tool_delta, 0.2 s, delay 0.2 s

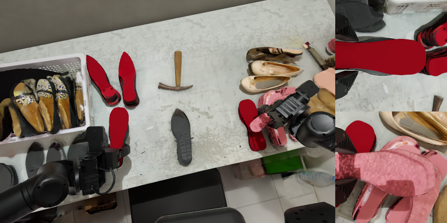R 408 852 173, 11 99 8, 62 -1 -79, 48. L -195 816 50, 1 95 30, 100 -1 1, 57. Camera 958, 0 97 23, 100 0 0

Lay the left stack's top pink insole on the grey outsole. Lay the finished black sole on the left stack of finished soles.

R501499495500500500485 L511492493500501500482
